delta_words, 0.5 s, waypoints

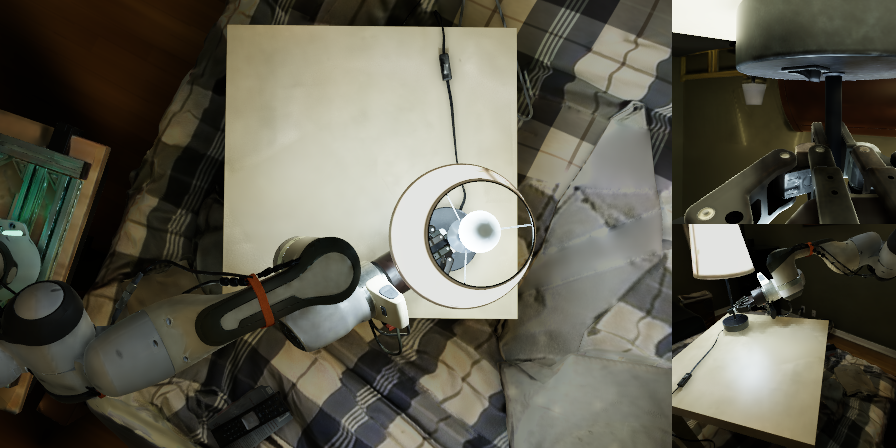R 214 1376 57, 81 32 49, -51 -1 86, 11. Camera 1895, 0 100 6, 100 0 0

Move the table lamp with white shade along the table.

R left 4 up 17 near 2 tipright 1 close 11
